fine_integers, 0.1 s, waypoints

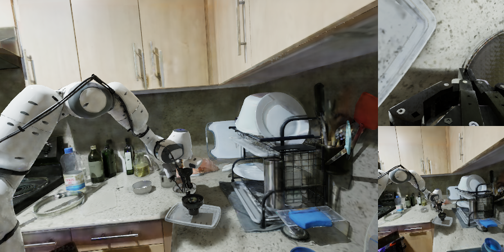R 680 38 30, 15 13 -98, 43 89 18, 3. Camera 83 -651 481, 68 73 -11, 72 -69 -7
68017,3828,3041,6797,29367,2467,279

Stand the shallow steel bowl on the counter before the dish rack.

66786,4245,2789,6475,29496,2921,15
